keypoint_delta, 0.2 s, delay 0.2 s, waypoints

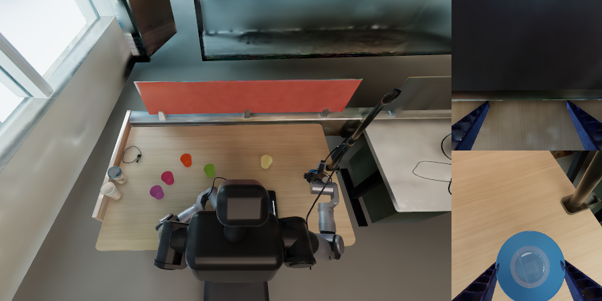R 530 1191 578, 22 70 67, 95 0 -32, 77. L 29 1278 370, 42 91 -1, -2 0 -100, 103. Camera 1294, -2 84 54, 100 3 0

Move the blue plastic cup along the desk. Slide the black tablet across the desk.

R479498522518502495489501502 L527497499489504499488505499
